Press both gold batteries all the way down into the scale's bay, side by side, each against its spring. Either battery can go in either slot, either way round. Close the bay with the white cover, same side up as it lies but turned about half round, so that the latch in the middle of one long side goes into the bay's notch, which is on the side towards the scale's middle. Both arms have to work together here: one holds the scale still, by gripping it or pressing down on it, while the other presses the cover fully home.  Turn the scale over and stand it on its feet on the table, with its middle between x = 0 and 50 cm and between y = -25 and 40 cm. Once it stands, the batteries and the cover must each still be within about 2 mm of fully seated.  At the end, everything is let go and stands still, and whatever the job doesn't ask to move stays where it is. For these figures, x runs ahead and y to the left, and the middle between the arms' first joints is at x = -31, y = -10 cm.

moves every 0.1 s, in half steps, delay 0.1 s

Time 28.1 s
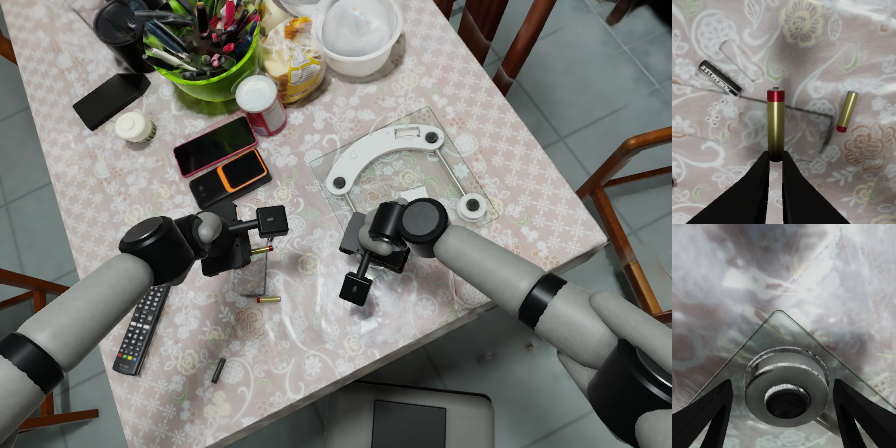C571 R500704299501600499407501538065e561617245 L445684296515599503522499402008e418585223

hold
hold
hold
R500500500500500500460
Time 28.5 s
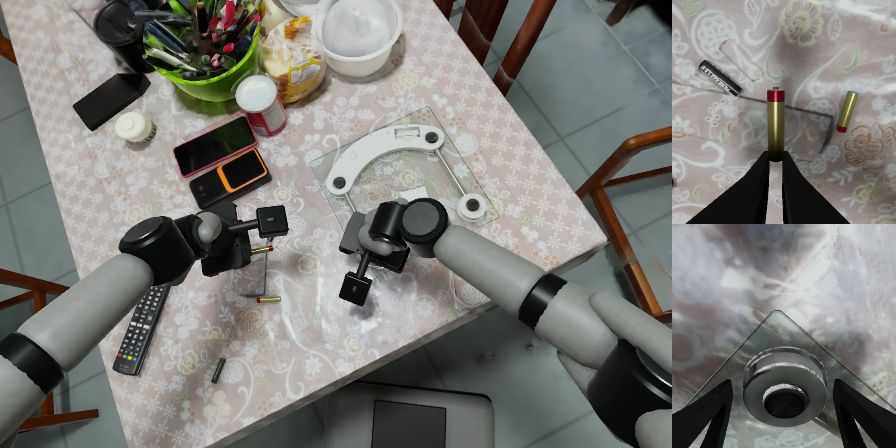C571 R499704299501600499407501538065e561617245 L445684296515599503522499402008e418585223

R498500500500500500460
R499500490500500500460
R500500482500500500460
R495496464500500500460
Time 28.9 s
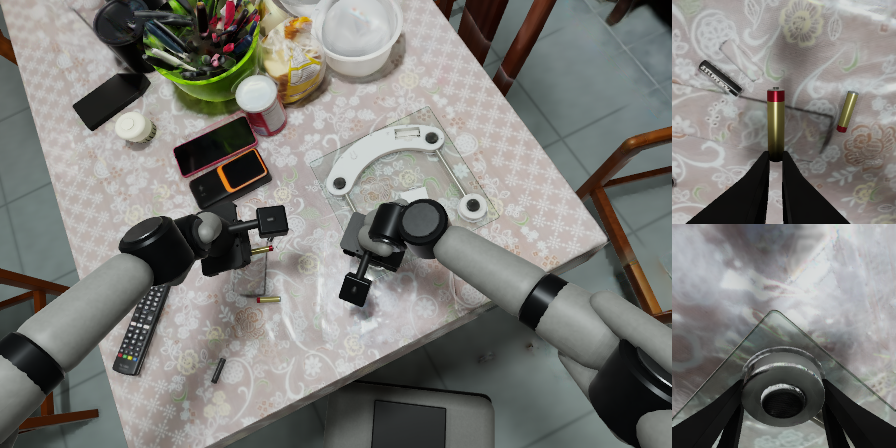C571 R499703299501600500407500538049e562617244 L445684296515599503522499402008e418585223

R495496450498500500460
R494498434
R493498426
R488498419498496498490
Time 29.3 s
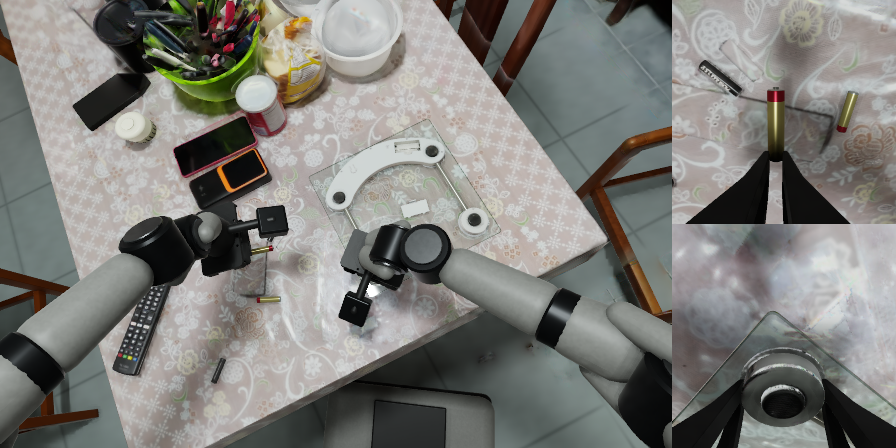C571 R499703290500600501408500539049e568617242 L445684296515599503522499402008e418585223

R486498419
R491498447
R487498445
R482498433
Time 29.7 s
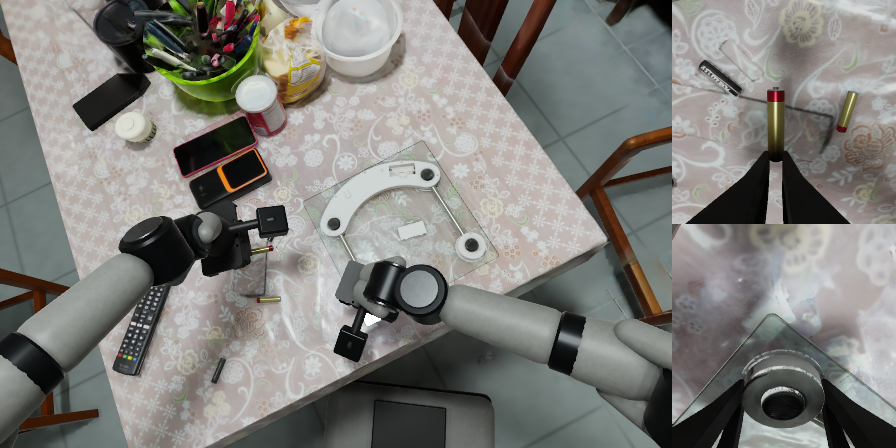C571 R497703278501600501408500538049e573618240 L445684296515599503522499402008e418585223

R482498441
R500500500500500500490
R500500500500500500490
hold
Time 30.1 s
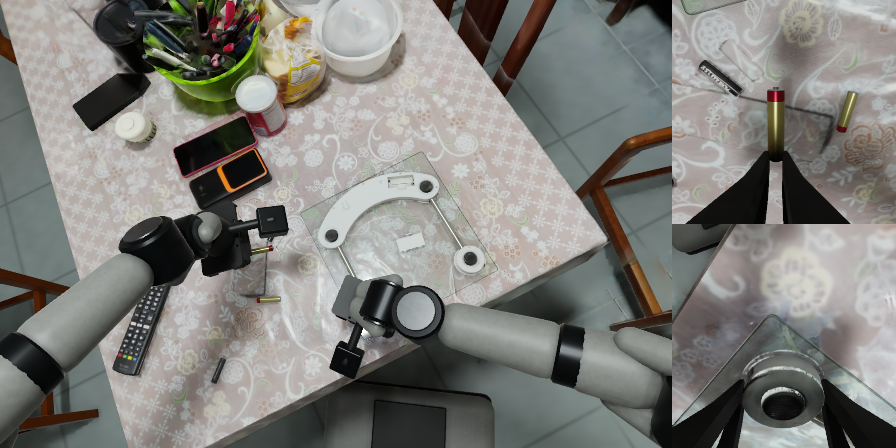C571 R496703273501600501408500539049e574618239 L445684296515599503522499402008e418585223

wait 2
R497496494
R497494488498498500490
R496496484
R494496476
R491496473
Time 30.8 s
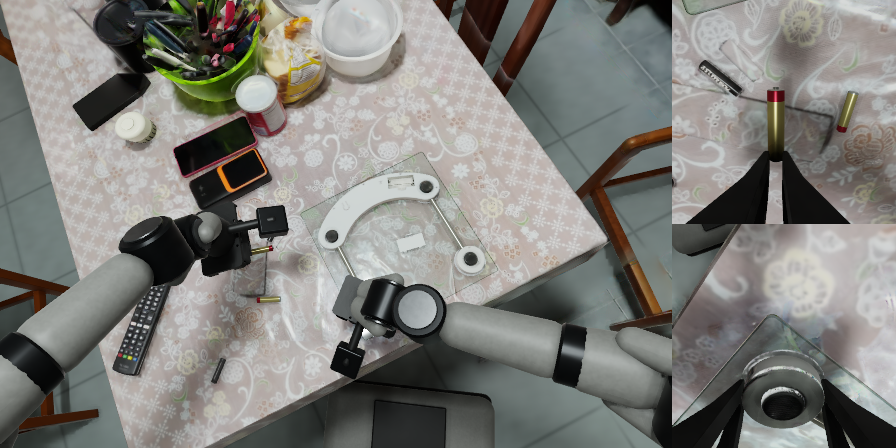C571 R496703272501600501408500538049e575618239 L445684296515599503522499402008e418585223

R491496473
R489496473
R487498471
R487496469
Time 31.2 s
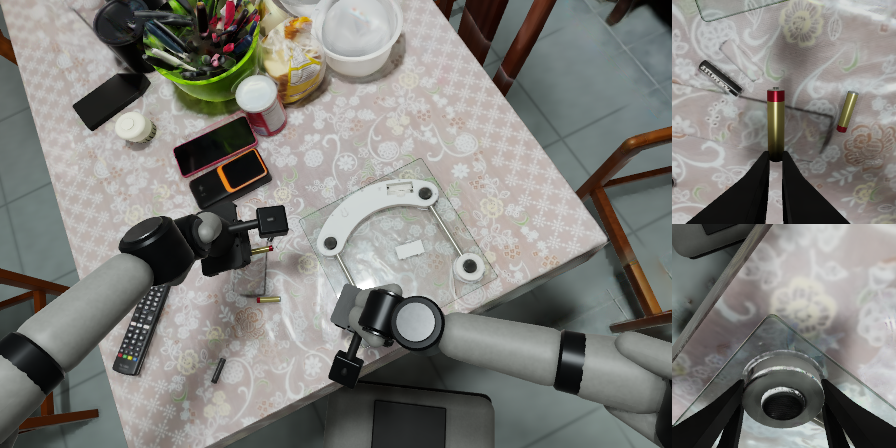C571 R496703269501600501408500538049e575619239 L445684296515599503522499402008e418585223

R487496469
R485496469
R485498471
R483498469
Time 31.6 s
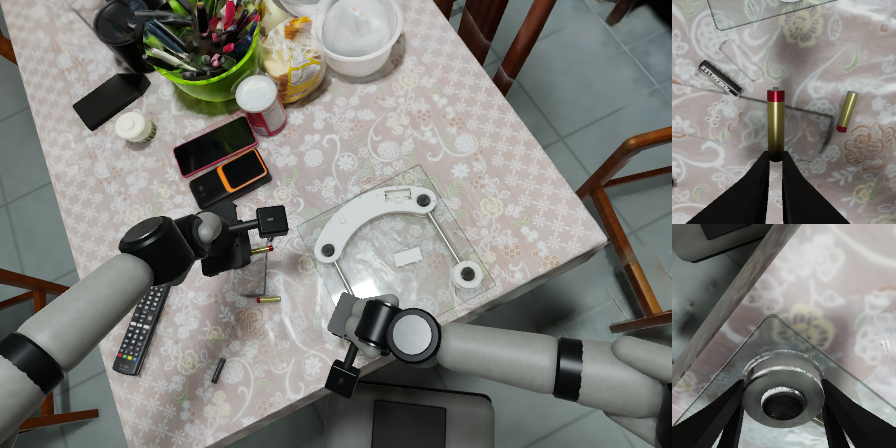C571 R495703266501600501408500539049e575619238 L445684296515599503522499402008e418585223

R483496467
R480496464
R478496464
R479496466
